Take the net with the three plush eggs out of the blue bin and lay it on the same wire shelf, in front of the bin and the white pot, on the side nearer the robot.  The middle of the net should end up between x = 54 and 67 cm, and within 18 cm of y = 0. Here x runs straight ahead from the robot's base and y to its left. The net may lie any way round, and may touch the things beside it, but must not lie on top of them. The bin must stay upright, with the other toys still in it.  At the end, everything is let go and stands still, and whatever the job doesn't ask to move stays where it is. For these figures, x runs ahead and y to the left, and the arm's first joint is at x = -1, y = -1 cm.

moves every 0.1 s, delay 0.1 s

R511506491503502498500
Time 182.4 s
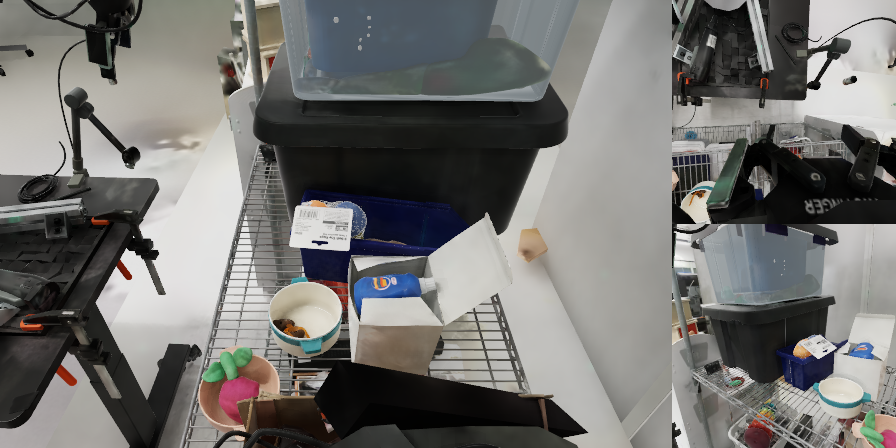C541 R401584449474594521502479598089e305486411

R521512482507504495500
R522512481507504495500
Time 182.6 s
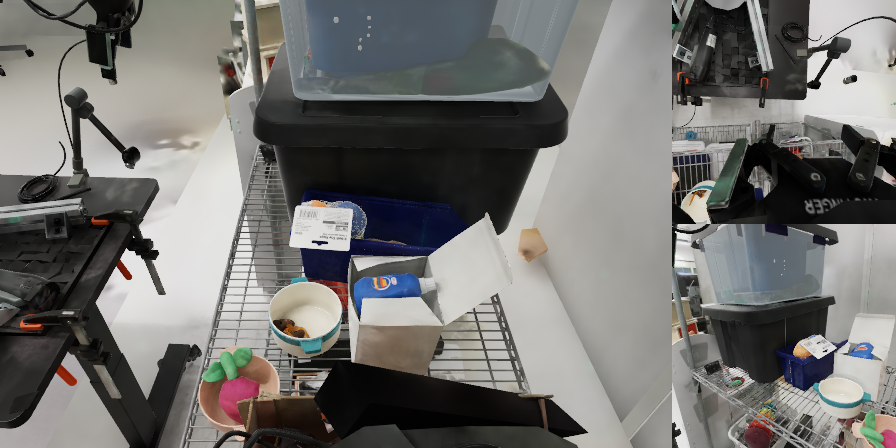C541 R402585448475594522503478598089e306486410

R526516476510504494500
R529517476511505493500
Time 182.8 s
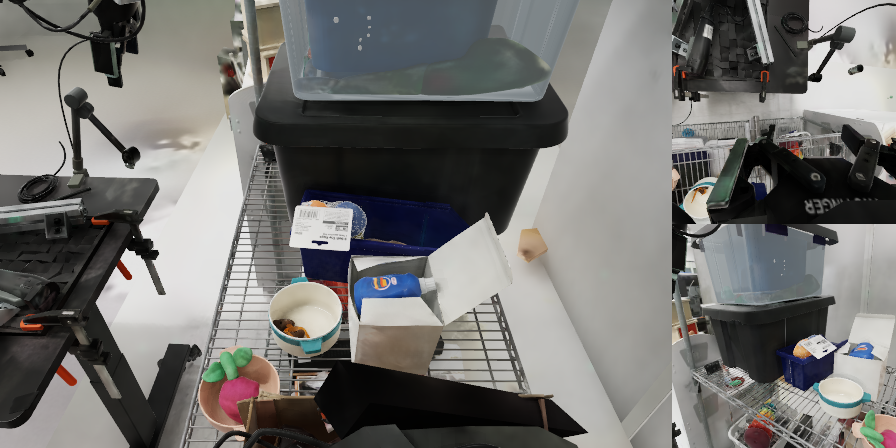C541 R405586445478594525504475597089e307486410

R533518474512505492500
R534519472512506491500
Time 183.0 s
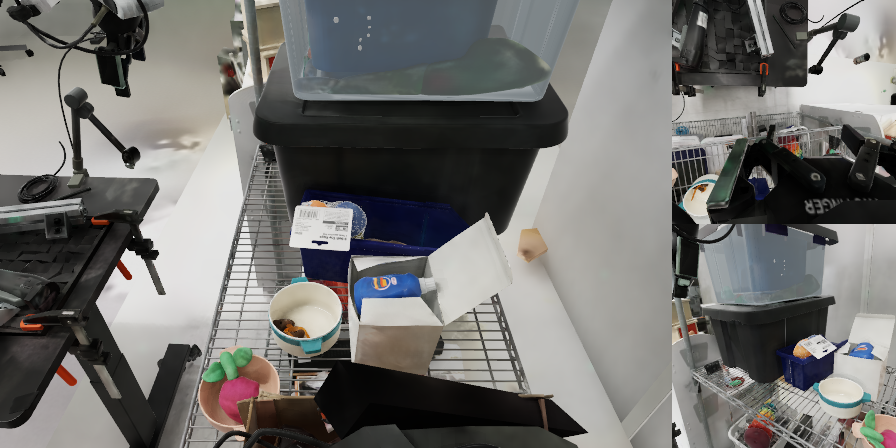C541 R409588441481594530506471595089e308487409

R535520471513506491500
R536520471513506491500
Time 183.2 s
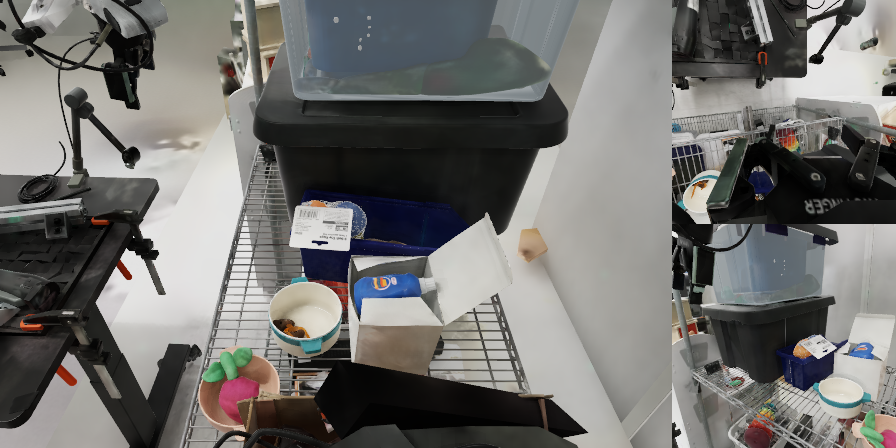C541 R414591437486592536507465593089e311487408

R527515479510504493500
R528515479509504493500
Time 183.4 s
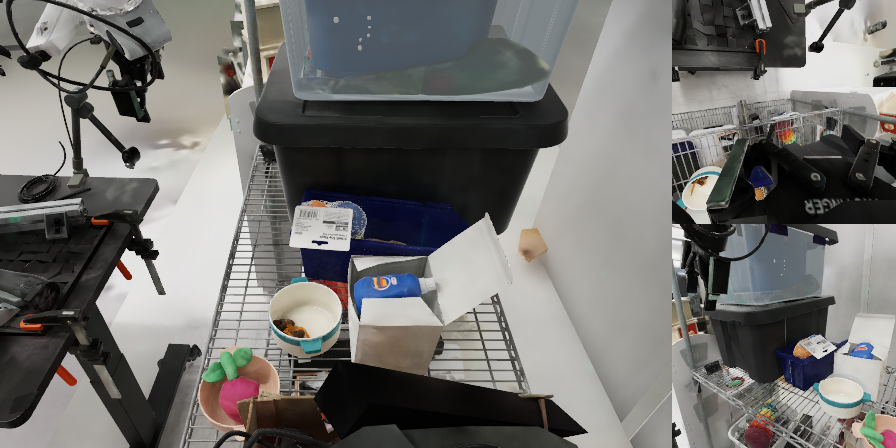C541 R419594433491591542509459591089e314487408

R531515479510504492500
R536516475511505491500
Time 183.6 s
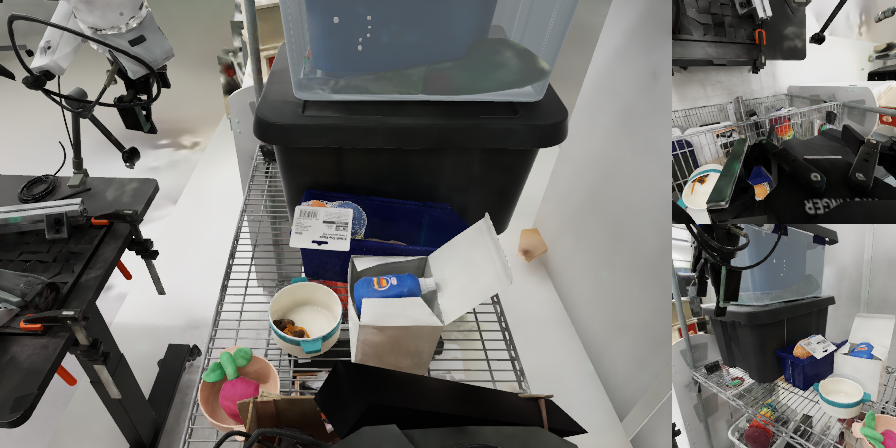C541 R422597430495589545510455589089e317488407

R530512478509504493500
R532513476509504493500
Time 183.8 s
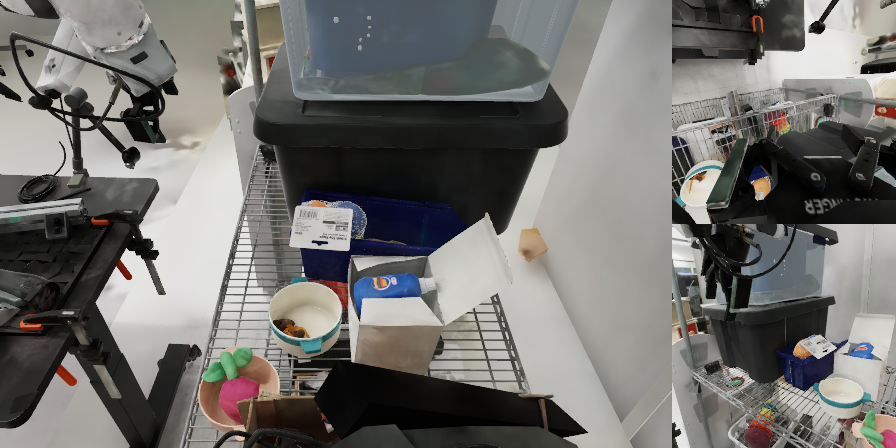C541 R426599426499587550510450586089e319488406

R535514476509504492500
R539515474510505491500
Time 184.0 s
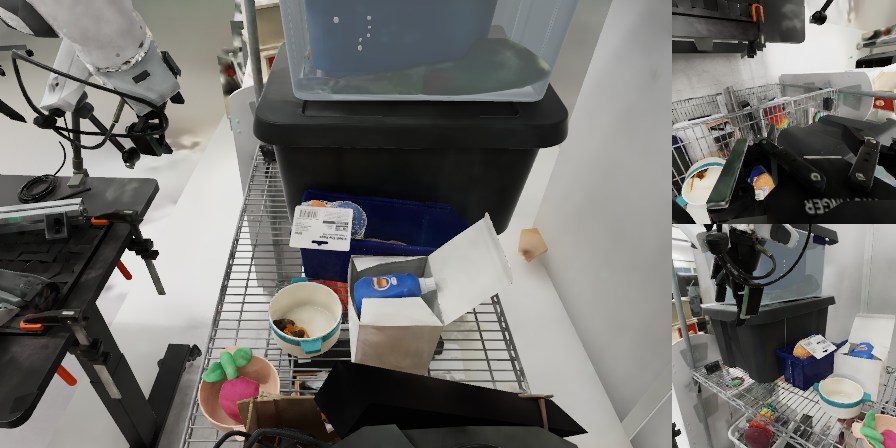C541 R429601423503585553511447584089e323489405

R542517470511506491500
R543519468512506490500
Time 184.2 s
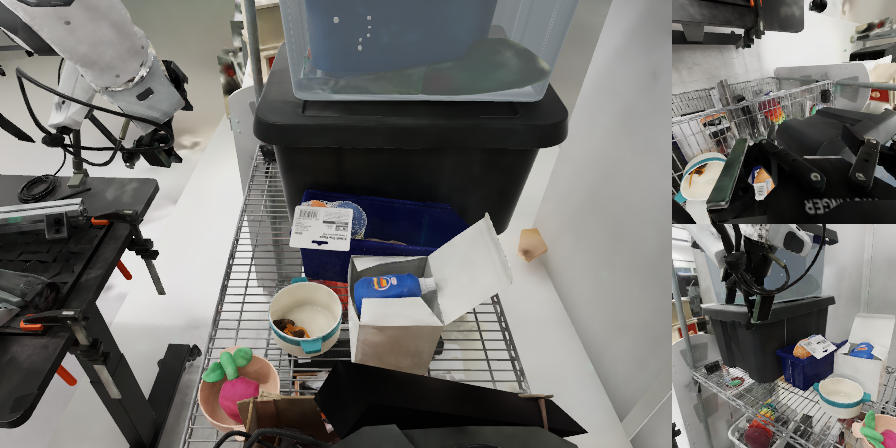C541 R434603420508582557511442581089e327490404

R545520467512506490500
R535515475508504492500
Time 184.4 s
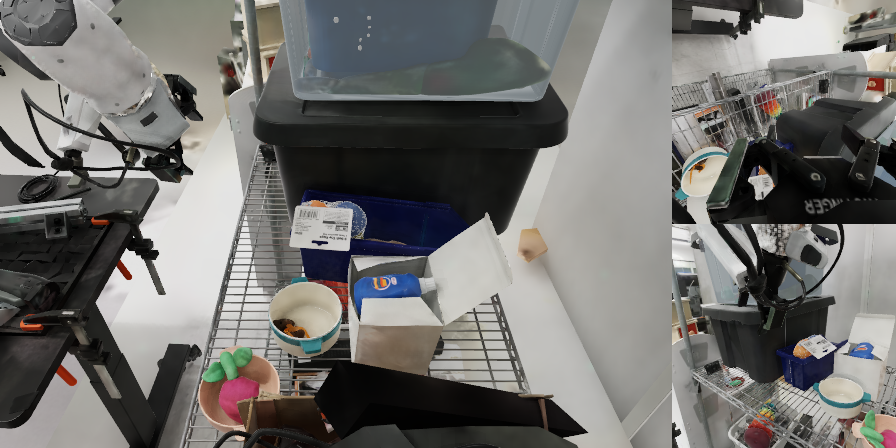C541 R439606415513578562512437577089e332492402

R535514476508503493500
R536513477510503492500
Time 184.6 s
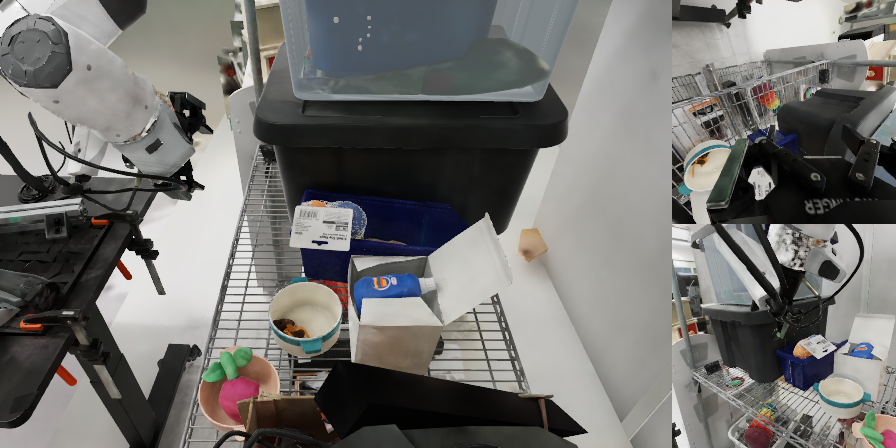C541 R444609411518575564512434574089e337494401

R540513474512504491500
R531510478510503493500
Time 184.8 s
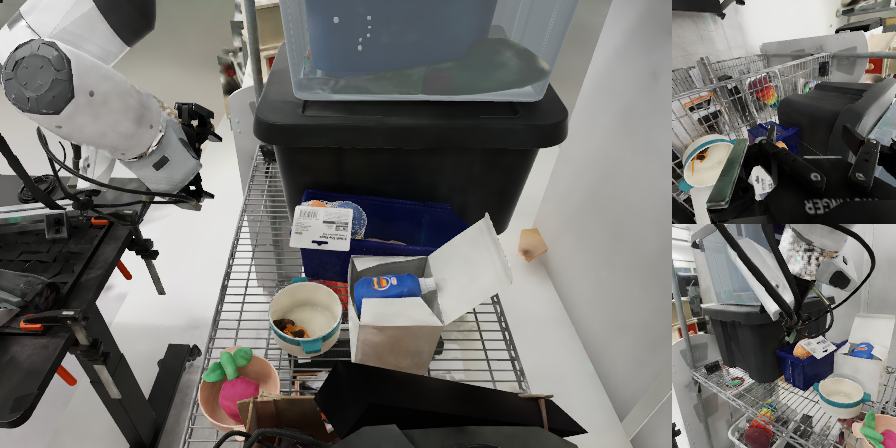C541 R448611408522572566511431571089e340497399

R532512475510503493500
R534513475511504492500
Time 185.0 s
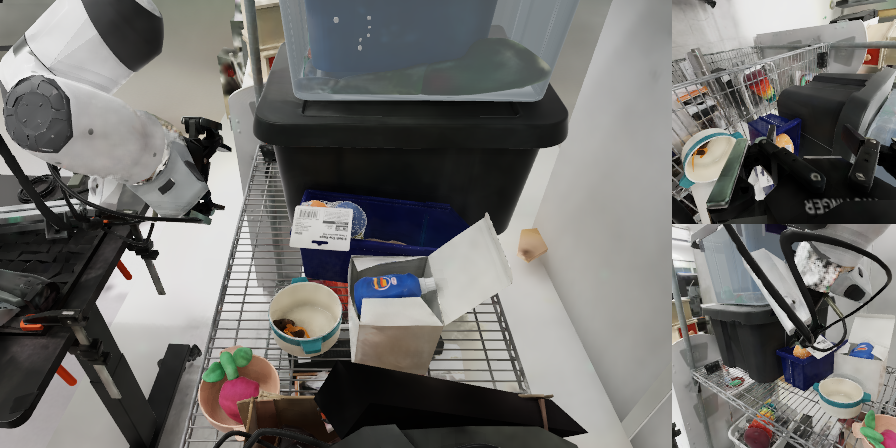C541 R452613404526568569511427568089e345499397

R538513473512504491500
R540515470513505490500
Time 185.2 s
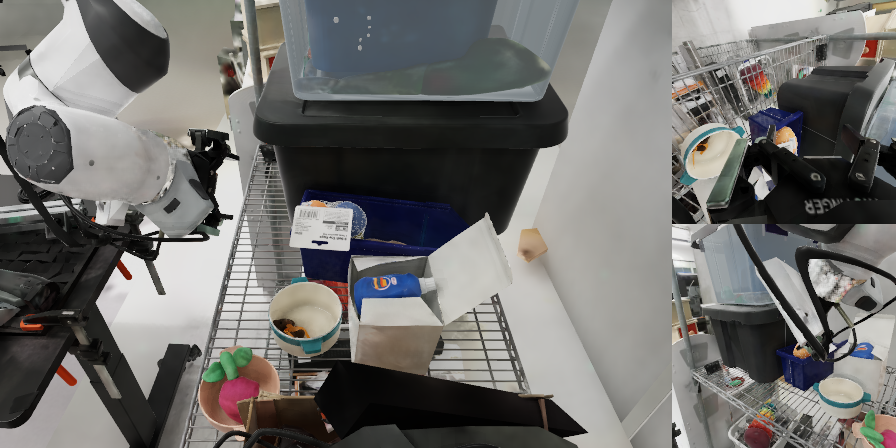C541 R456615401530564571510424564089e348502394

R542517468513505490500
R541517470513504490500
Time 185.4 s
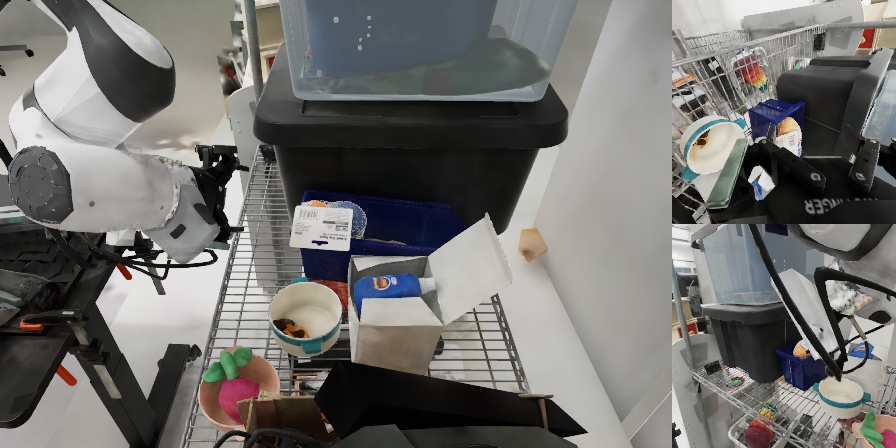C541 R462618395536558574509419559089e354508390

R534513477510503491500
R531510481509502492500
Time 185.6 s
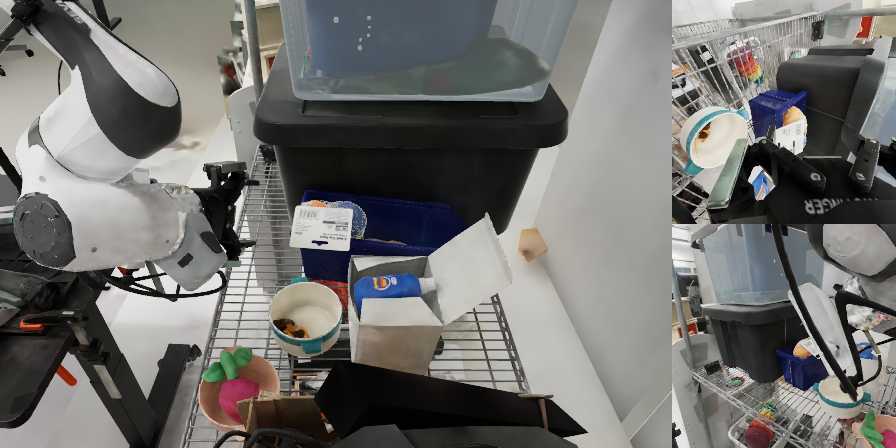C541 R465620392539554575508417555089e357511388

R528507485508502493500
R526503487507502493500
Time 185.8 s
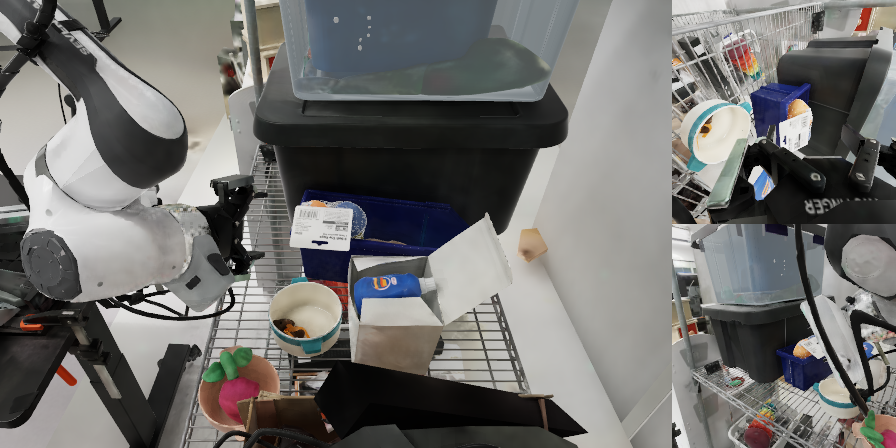C541 R469623389541550576507415552089e360515385

R523502488507502493500
R519502489506501494500
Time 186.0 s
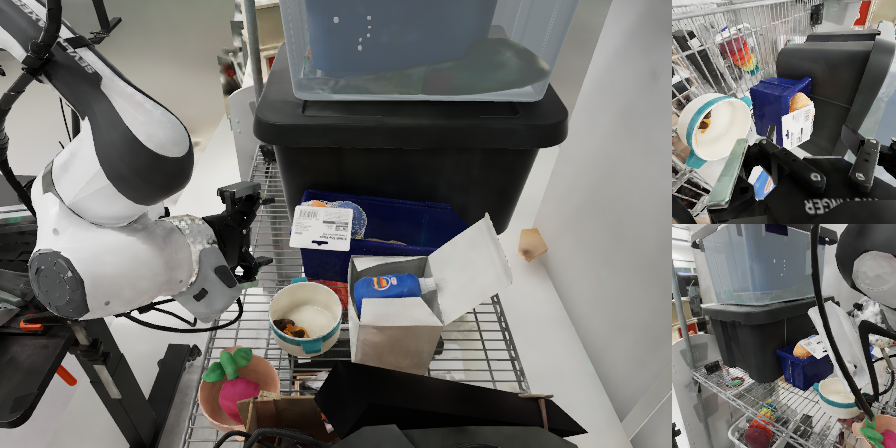C541 R472624388543547577506414550089e361518383

R516501490506501494500
R514501491505501495500
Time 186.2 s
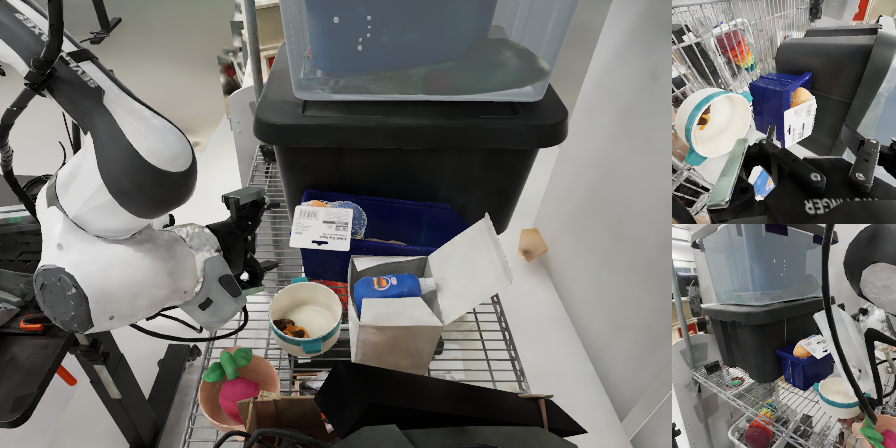C541 R474625386545545577504412548089e363521382

R513500492505501495500
R512499493505501495500
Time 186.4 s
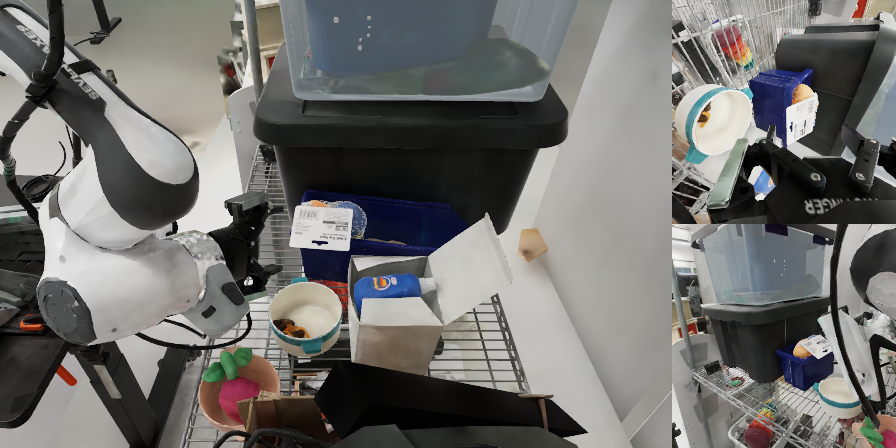C541 R475626385546543578504412547089e364522381

R512499493504501495500
R510498495504500496500
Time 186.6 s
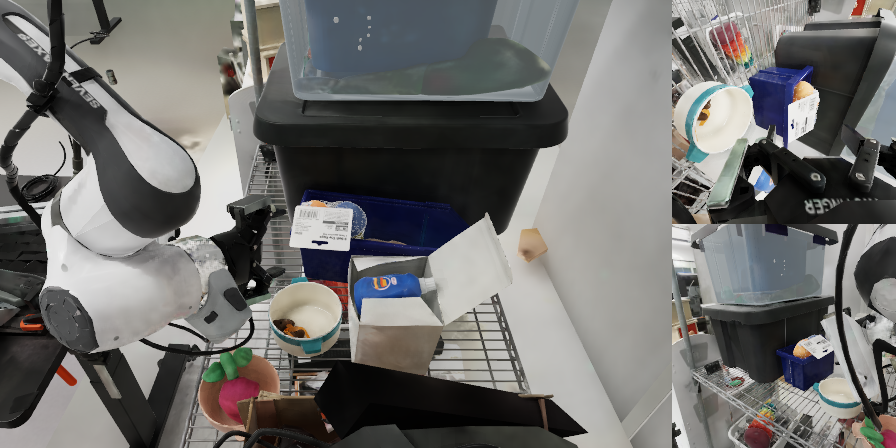C541 R476626384547542578504411546089e364523380

R507497496503500496500
R506496498503500497500
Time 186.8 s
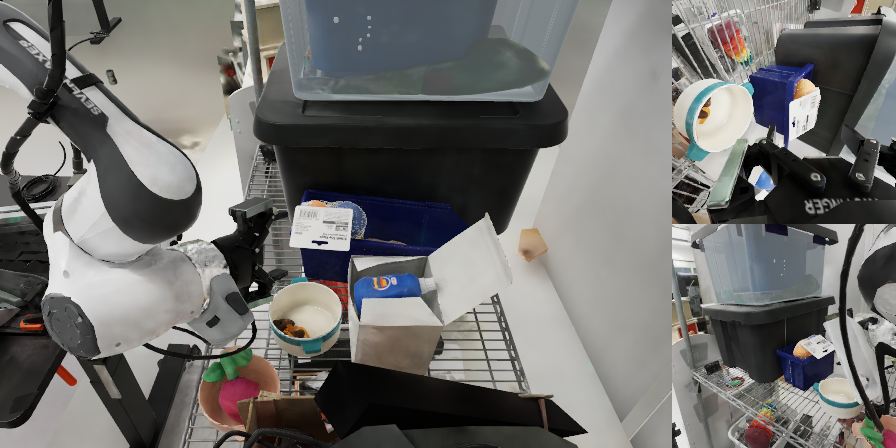C541 R477626384547541578503411545089e365524380

R505496498502500497500
R504496498502500497500
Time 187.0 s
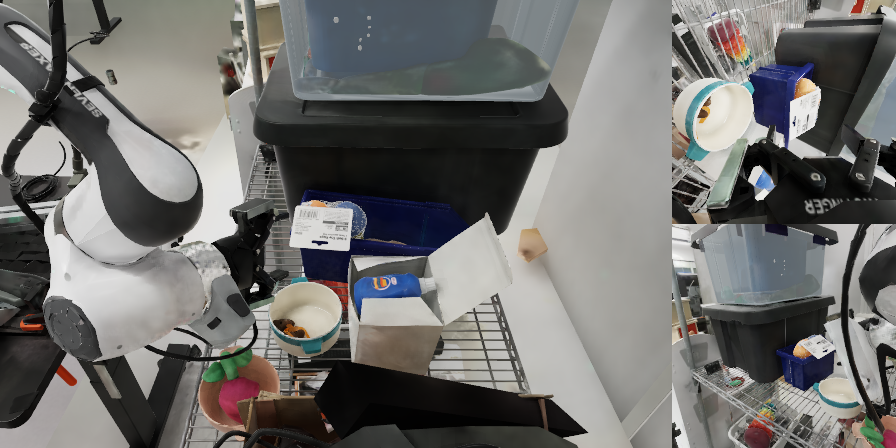C541 R477627384547541578503411545089e365525379

R504496498502500497500
R503497498502500497500
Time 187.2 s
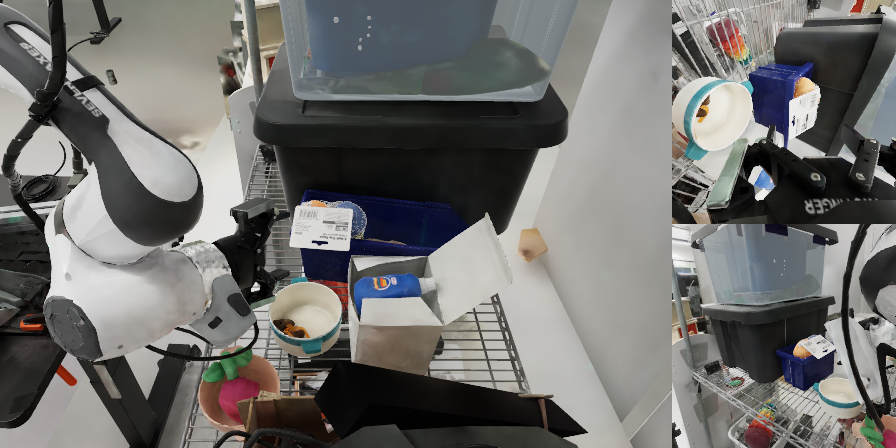C541 R478626383548541578502411545089e365525379

R502498499
hold
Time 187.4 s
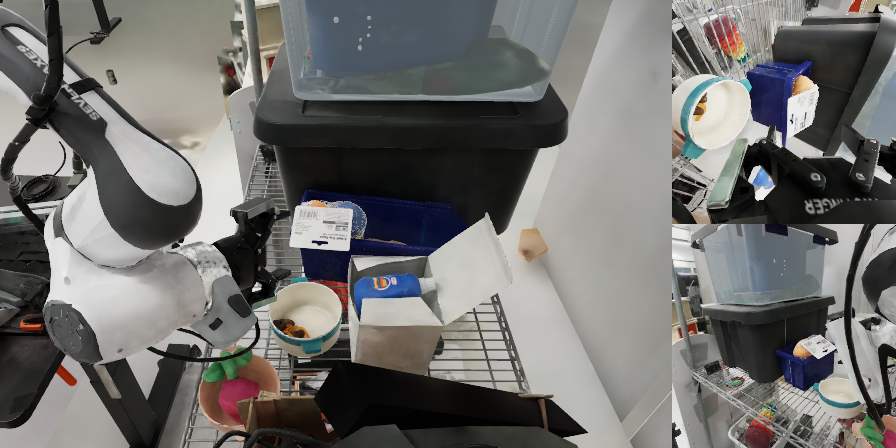C541 R478625383548539578501410544089e365525379

hold
hold
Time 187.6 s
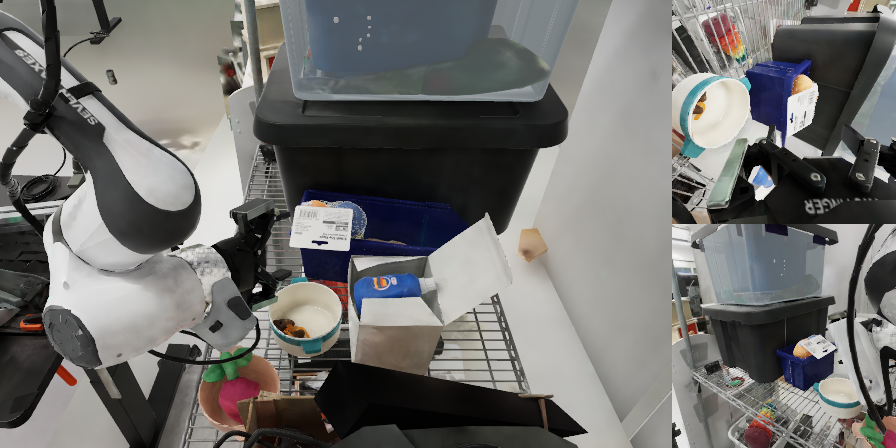C541 R478625383549538579500410543089e365526378

hold
hold
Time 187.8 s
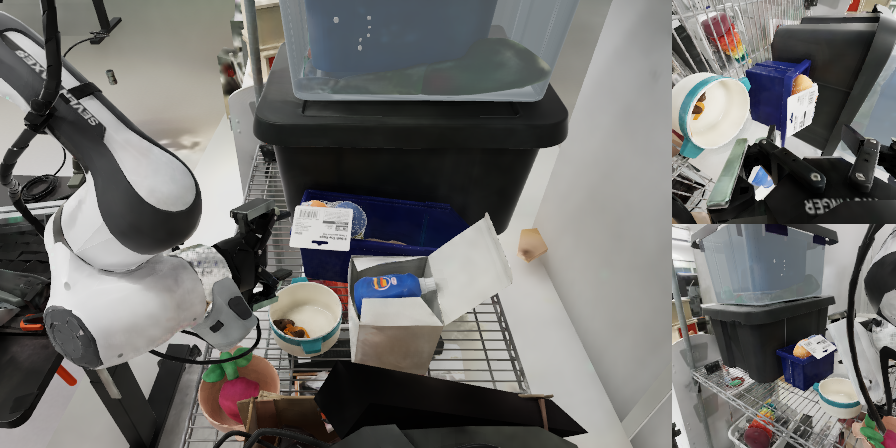C541 R478625383549538579500410543089e365526378

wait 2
R507504508
R515508517500500501500
R522512525500500502500
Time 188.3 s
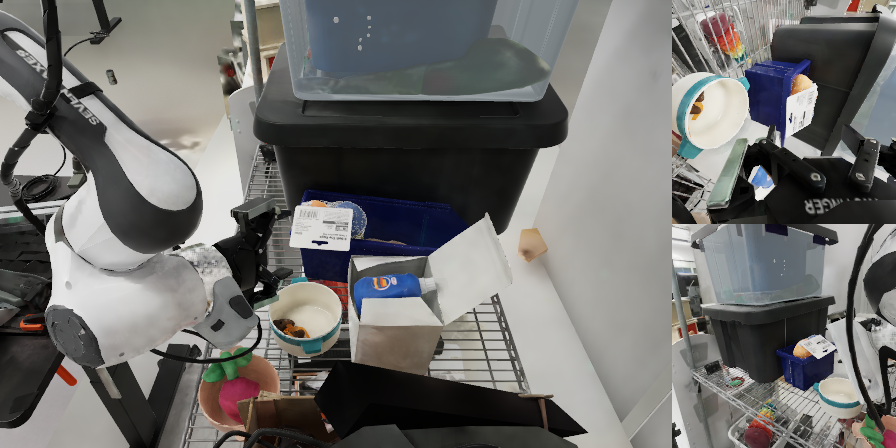C541 R479625384549537579500410543089e365526378

R526517529
R526520528499501503500
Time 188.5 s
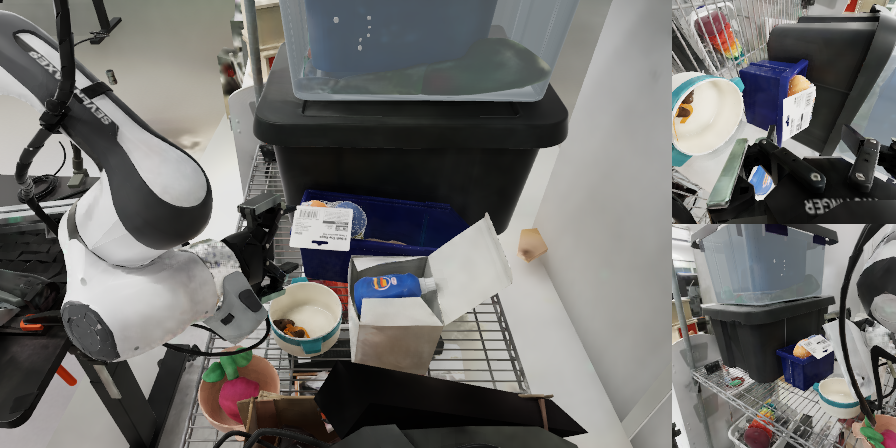C541 R481626388548536580499409542089e366527379

R525520526499501503500
R523519524499502503500
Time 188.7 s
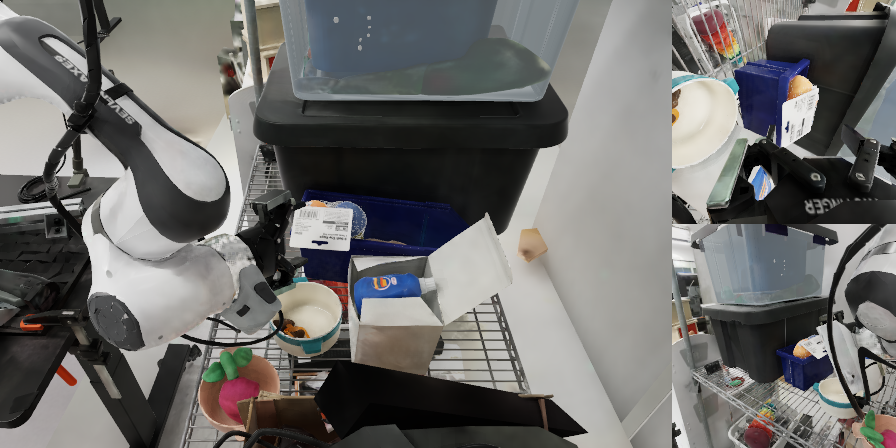C541 R484628393547536580498409542089e368530380

R523518522499502503500
R517503515499502503500
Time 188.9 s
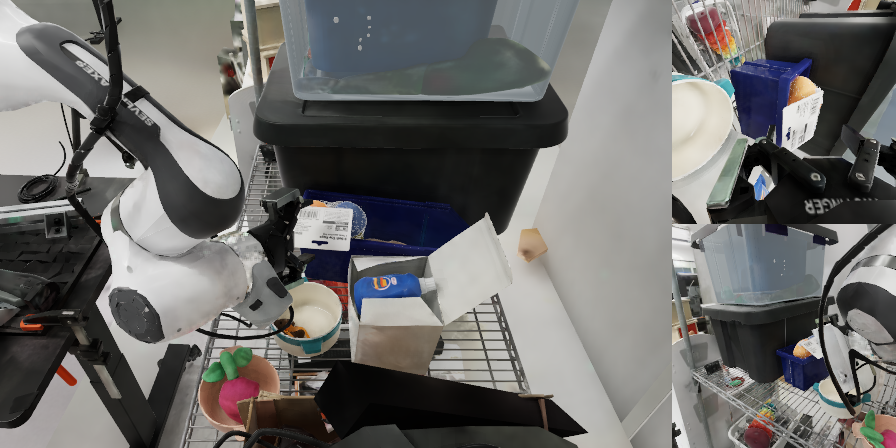C541 R487630397547536581498409542089e370532382

R511489508499502504500
R507477502498503504500
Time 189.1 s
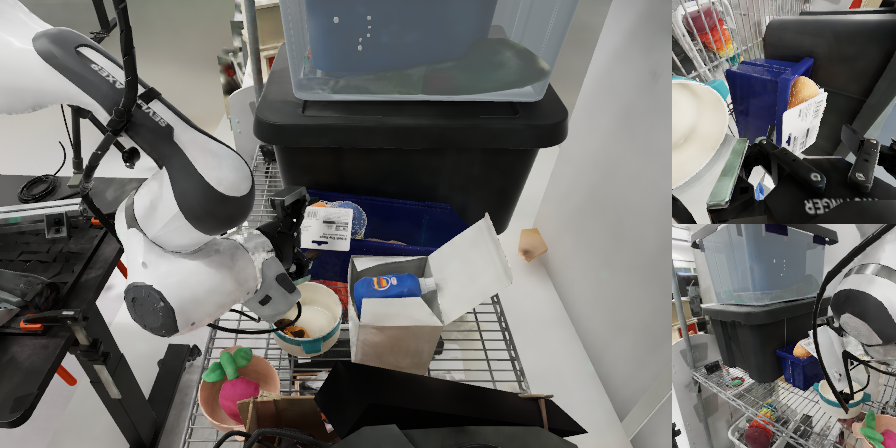C541 R489631400547536581498409541089e371533382

R503469499498503504500
R500475500498503504460
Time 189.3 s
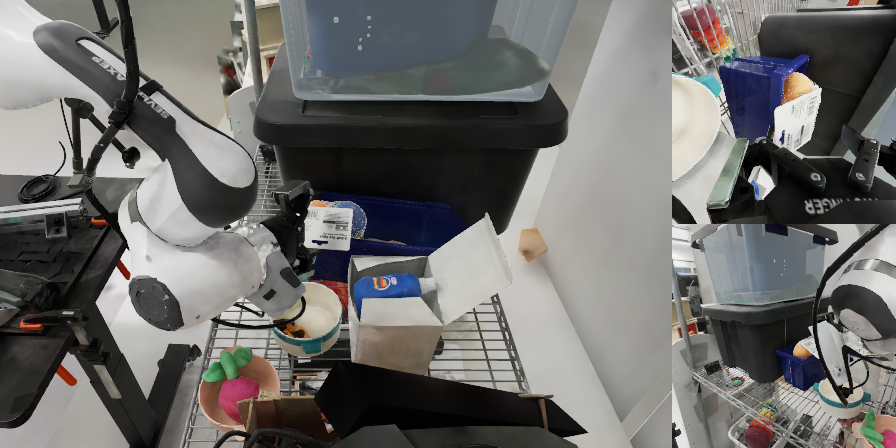C541 R490628400547535581498409541089e371532383

R497484501498502504460
R494495502498502504460
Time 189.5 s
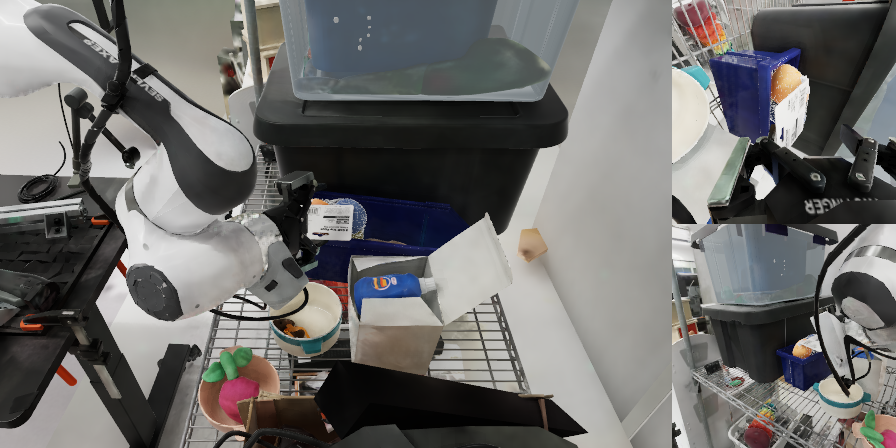C541 R492623400548535581497409541082e370531383

R492502503498501505460
R492504503498501505460
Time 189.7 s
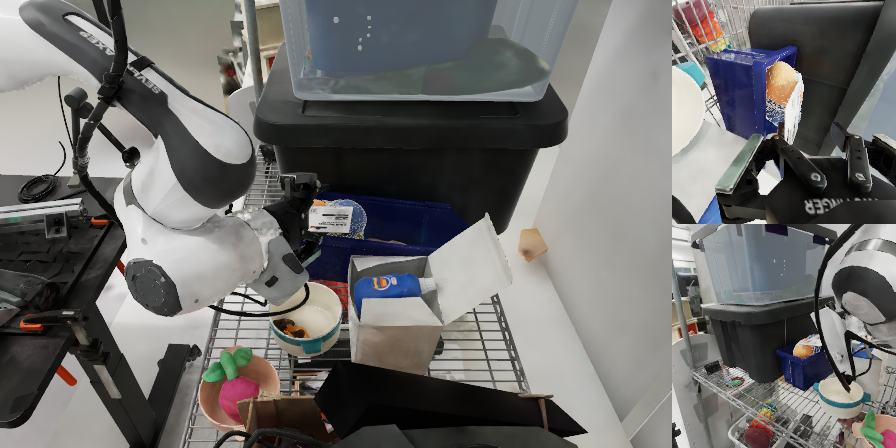C541 R492622400548535581497409541062e370530383

R493503502498501505460
R494501502497501504460
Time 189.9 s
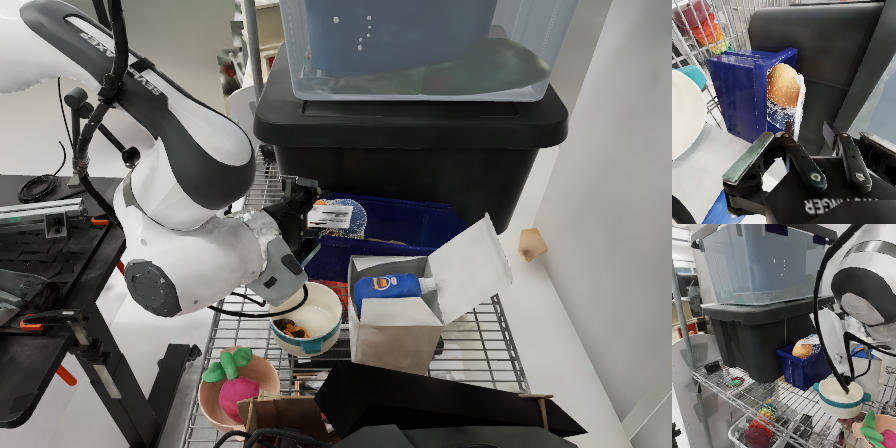C541 R491623400548535581498409540043e370530383

R495499501497501503462
R496499500498500502471
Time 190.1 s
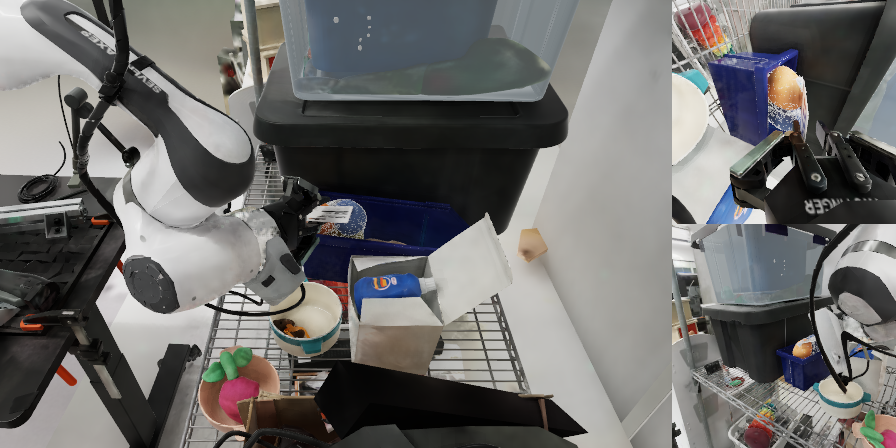C541 R491623400548536580500409541024e369529384

R497499499499500501481
R498501498499500500490
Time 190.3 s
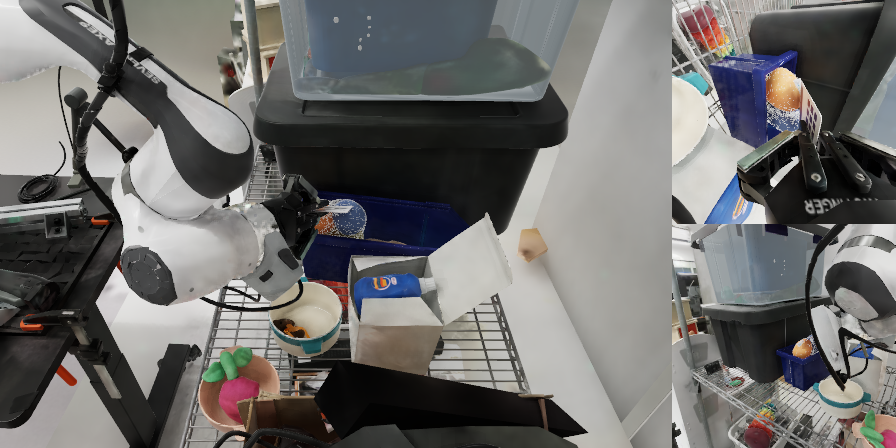C541 R490622401548538579501409542007e369528385

R499502498
R500502499
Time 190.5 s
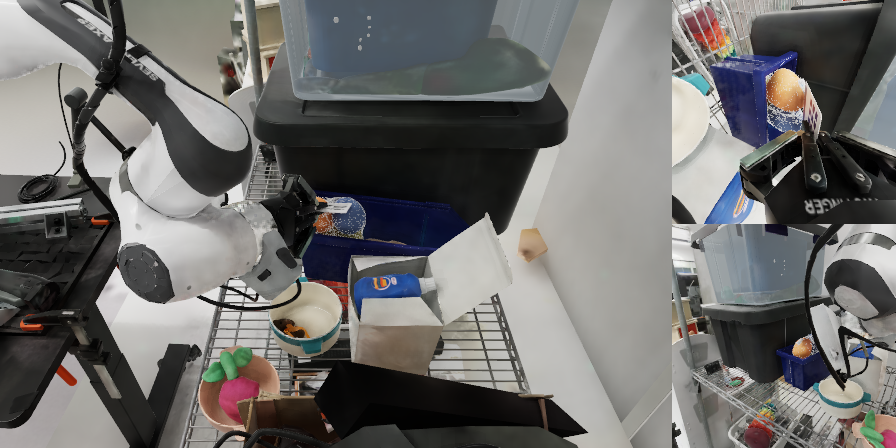C541 R490622400548538579502410543003e368527385

hold
hold
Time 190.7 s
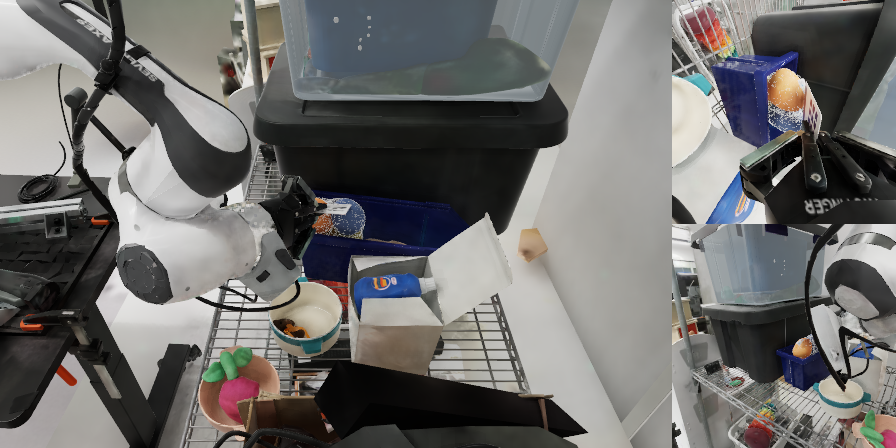C541 R490623400548538579502410543003e368527385

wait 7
R502488501497500500498
R502475502494500501498
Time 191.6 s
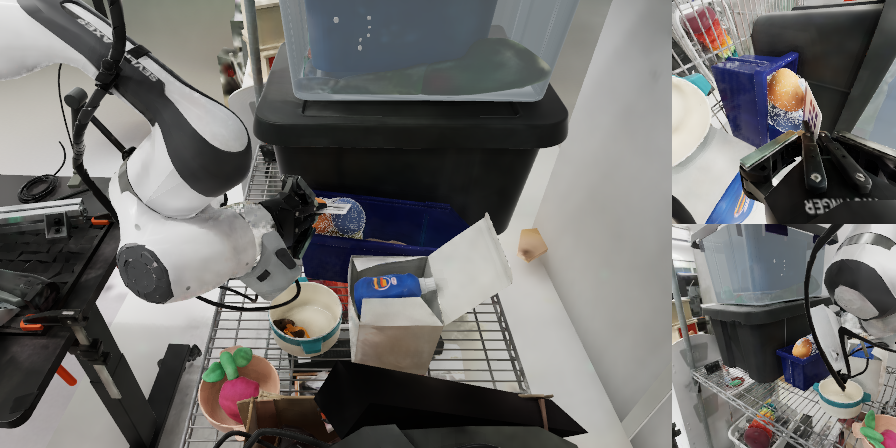C541 R490623400548539579502410543003e368527385

R503456503489500502498
R503440505486501504498
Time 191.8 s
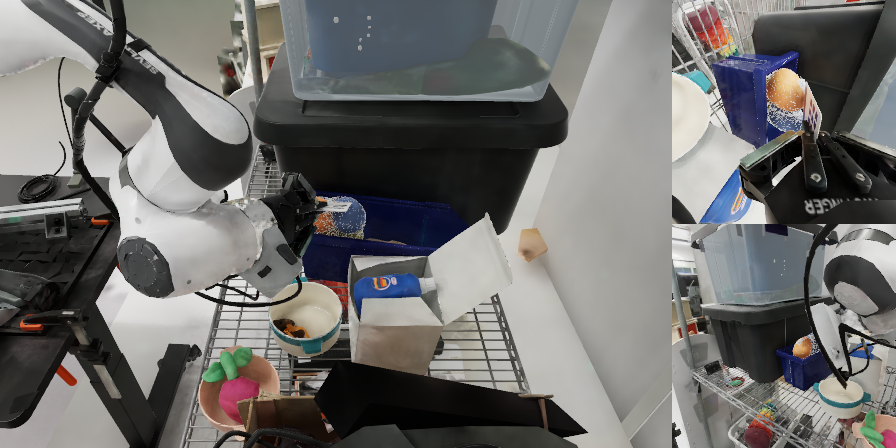C541 R490621400547541578501411546003e368525386

R501430506485503505498
R497427507485503506498
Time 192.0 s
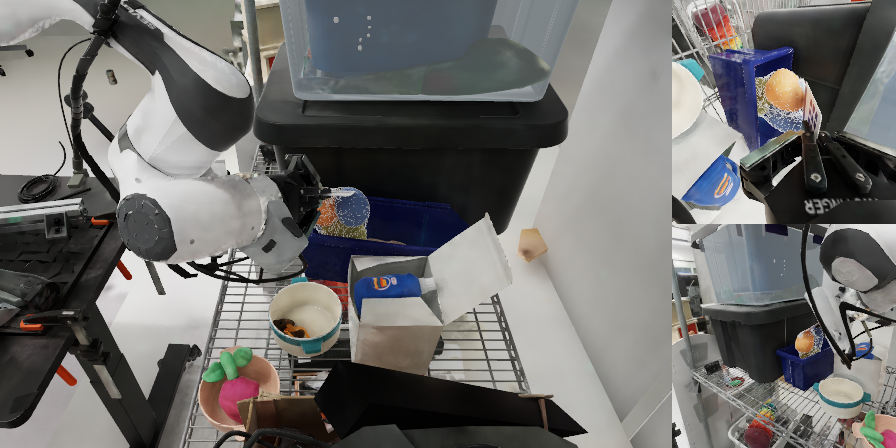C541 R492613401546547575501415553003e366521389

R489429505484504507498
R482434503483504507498
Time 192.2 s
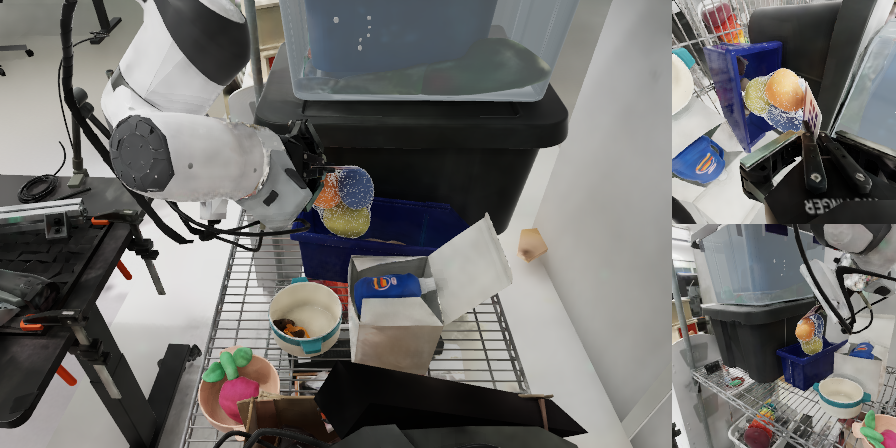C541 R493602402546554571502420560003e362515393

R474438501483504507498
R469440500483504507498
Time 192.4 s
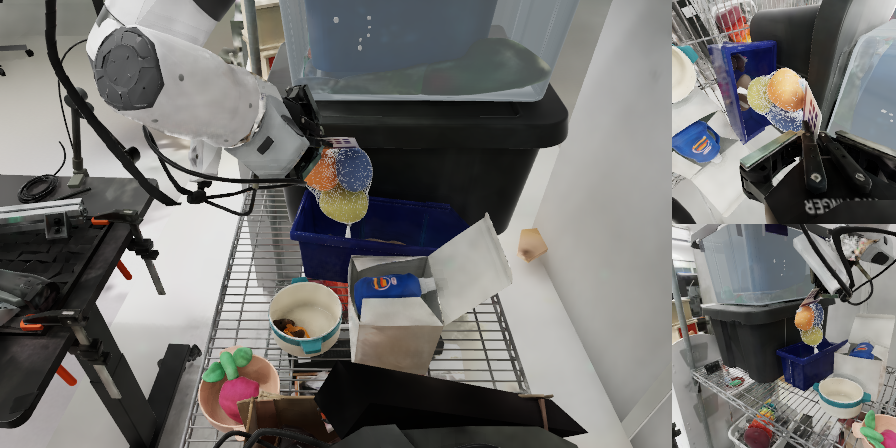C541 R492592402545562565504426567003e357509396

R473459500488504506498
R481477500494504504498
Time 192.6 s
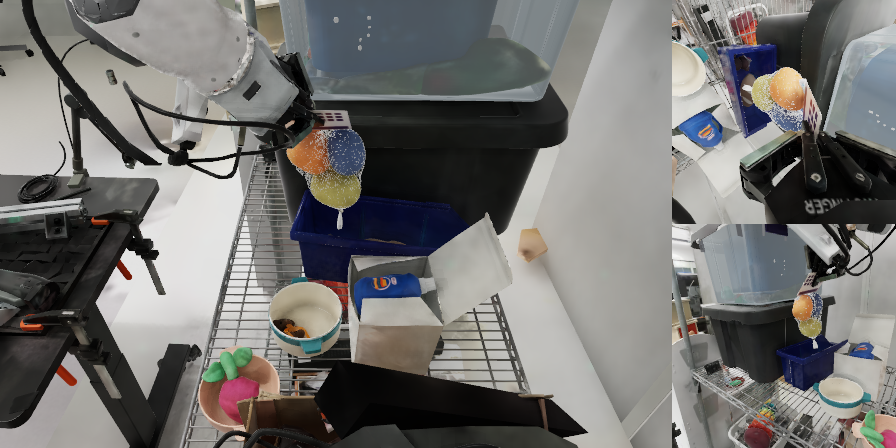C541 R488583402543569558506433574003e351504399

R488494500498504503498
R493505498500503503498
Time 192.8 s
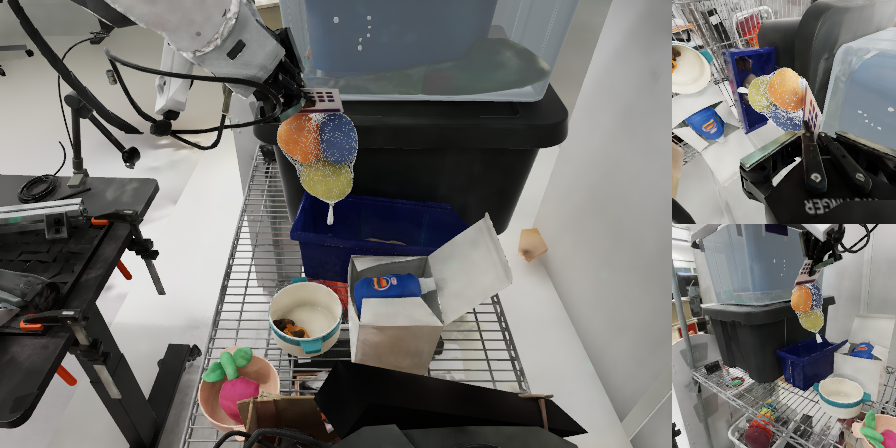C541 R486578403543571556507436576003e347501401

R496506498500503503498
R498503499500503502498
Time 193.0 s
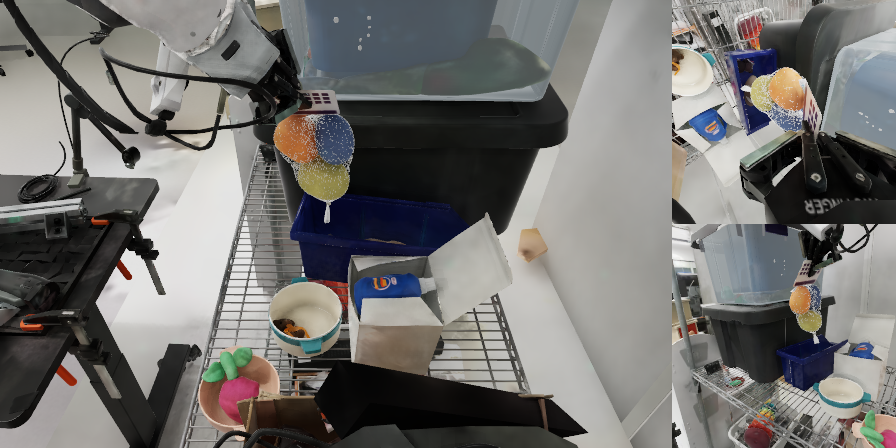C541 R485579402543571555508436576003e346500401

hold
R500498501
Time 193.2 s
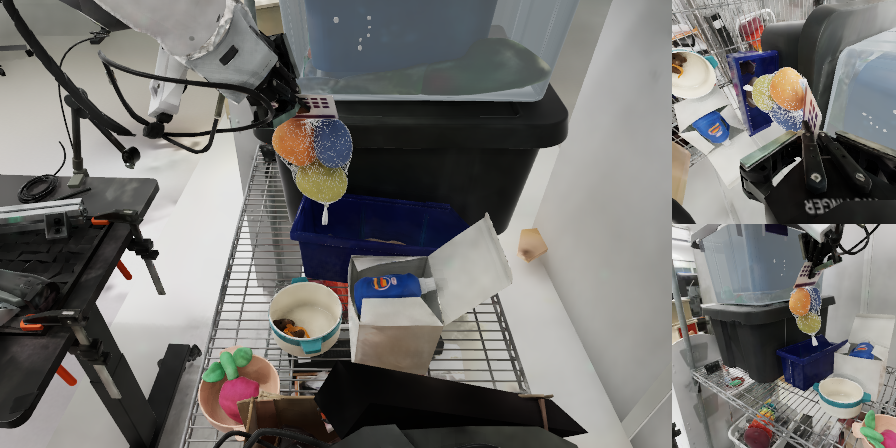C541 R484580402543572555510436576003e346500401

R500497501
R499497501
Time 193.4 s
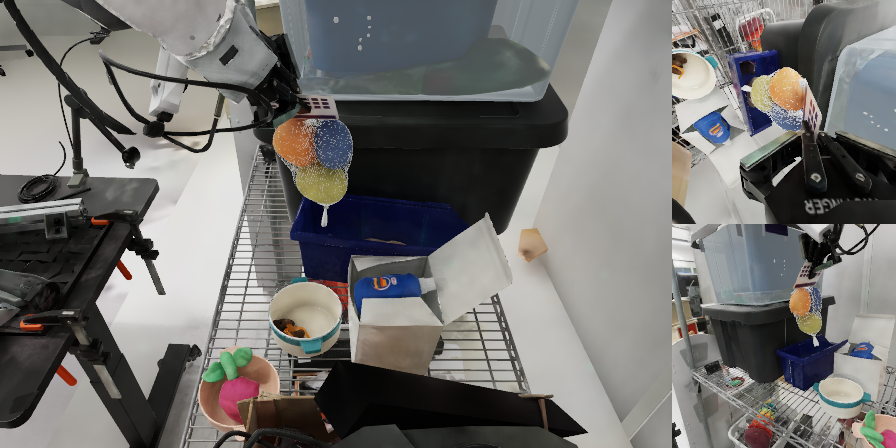C541 R485580402543572554511436576003e346500401

R499498500
hold
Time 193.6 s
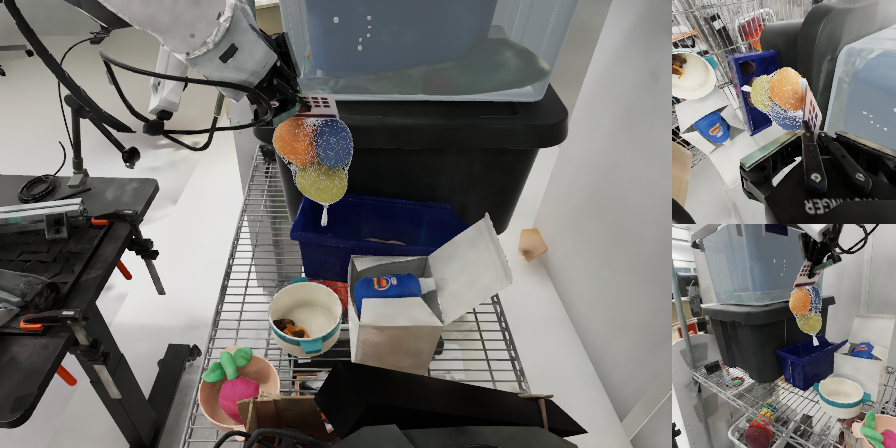C541 R485579402543572554511436576003e346500401

hold
hold
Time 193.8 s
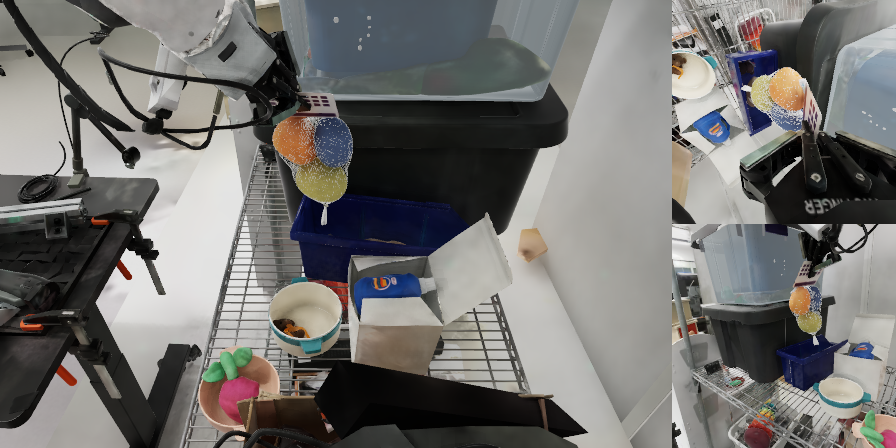C541 R484579402543572554511436576003e346500401

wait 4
R486499494
R473499488499499500498
R473499488
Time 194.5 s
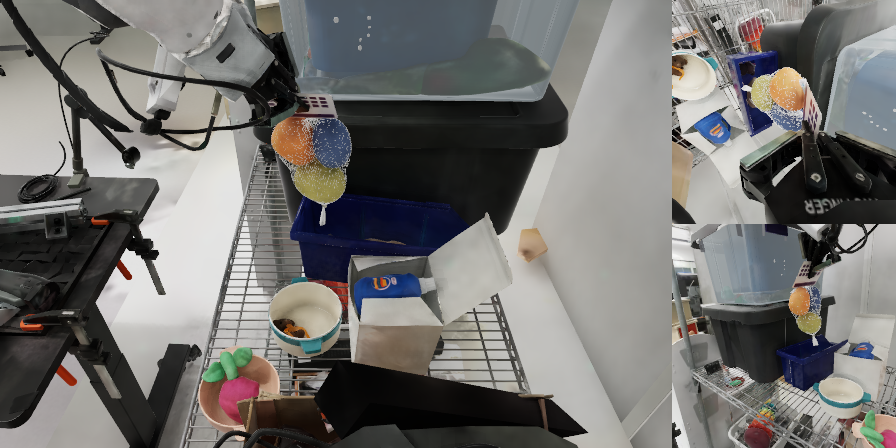C541 R483579402543572554512436576003e345499401

R465498485498498500498
R459498484498497500498
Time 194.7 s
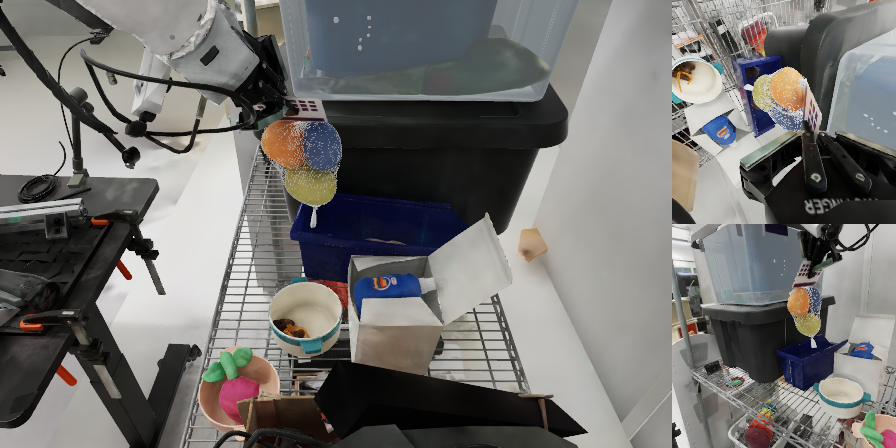C541 R479579400543573553513437576003e342498401

R454499482498496500498
R451504481498496500498
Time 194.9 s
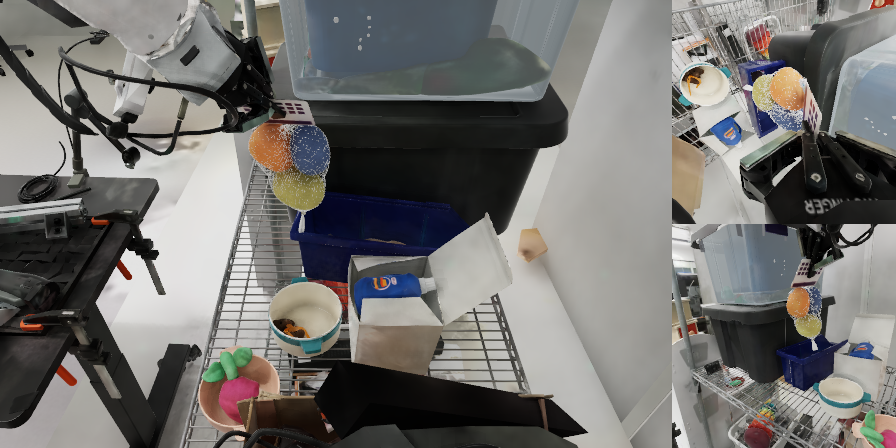C541 R475580397542574552513438577003e339496401

R451509480498496500498
R452513481498496500498
